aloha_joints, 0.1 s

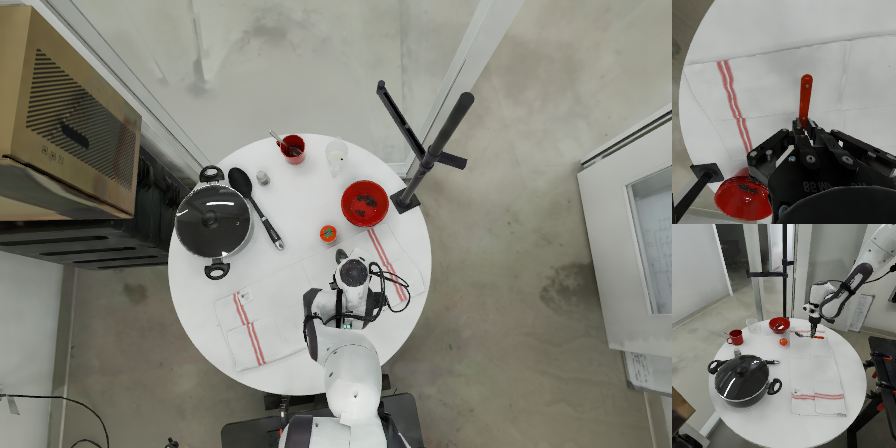R joints -25 35 6 -118 -8 154 -21, 552 -180 85, 0 0 -100, -14 99 0, 13. Camera 470 -126 1424, 20 -3 -98, -16 -99 0
[-0.432, 0.618, 0.104, -2.067, -0.141, 2.686, -0.359, 0.15]

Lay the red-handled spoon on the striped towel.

[-0.475, 0.701, 0.105, -1.946, -0.147, 2.647, -0.448, 0.00]
